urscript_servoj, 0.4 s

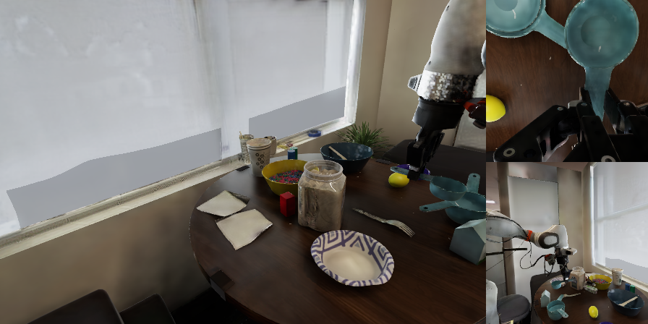R joints 7 -31 -7 -140 -5 116 8, 417 -14 136, 11 1 -99, 9 100 2, 20. Camera 299 608 420, 68 -62 -39, -69 -71 -9
servoj([0.1185, -0.5326, -0.1295, -2.4451, -0.0810, 2.0260, 0.1426])
rq_move(197)

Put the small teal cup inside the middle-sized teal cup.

servoj([0.0514, -0.6437, -0.2044, -2.5509, -0.1496, 2.0795, 0.0456])
rq_move(255)
